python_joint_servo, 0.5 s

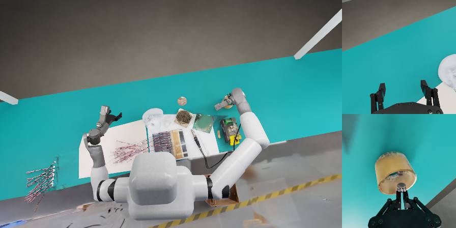R joints 89 49 -124 -51 -9 -15 38, 581 -498 93, 38 -17 -91, 82 51 25, 5. L joints 7 26 -19 -116 -10 56 -33, 469 337 170, 79 -21 -58, -26 -96 -1, 72. Camera 55 -49 1254, 34 0 -94, -3 -100 -1
right.servo_j([1.552, 0.848, -2.156, -0.886, -0.152, -0.259, 0.671])
right.gripper.move(0.005)
left.servo_j([0.131, 0.462, -0.331, -2.032, -0.170, 0.984, -0.584])
left.gripper.move(0.072)

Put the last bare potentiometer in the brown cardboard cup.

right.servo_j([1.451, 0.761, -2.150, -0.724, -0.132, -0.304, 0.611])
right.gripper.move(0.000)
